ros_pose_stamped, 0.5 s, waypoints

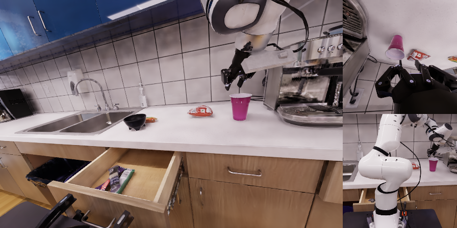R 657 -395 170, 59 16 -79, -38 92 -10, 50. Camera 84 -306 245, 90 32 -30, 30 -95 -13
pose: {position: {x: 0.6573, y: -0.3951, z: 0.1703}, orientation: {x: -0.199, y: 0.926, z: 0.017, w: 0.322}}
gripper: {position: 0.0500}

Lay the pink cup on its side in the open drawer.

pose: {position: {x: 0.6590, y: -0.4036, z: 0.1560}, orientation: {x: -0.185, y: 0.929, z: 0.019, w: 0.319}}
gripper: {position: 0.0502}
